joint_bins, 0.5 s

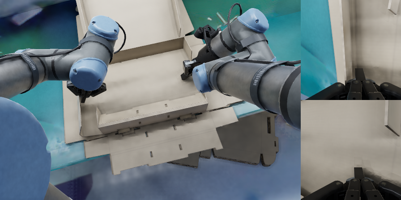R joints -63 -124 -106 -29 124 5, 556 -4 28, -11 58 -81, 38 -73 -57, 0. L joints -84 -100 -122 -61 117 -18, 404 333 64, -25 43 -87, 28 -83 -49, 0. Camera 84 -15 752, 44 15 -89, 16 -98 -8

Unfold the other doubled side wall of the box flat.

128 128 128 128 128 128 0 169 134 102 171 112 175 0
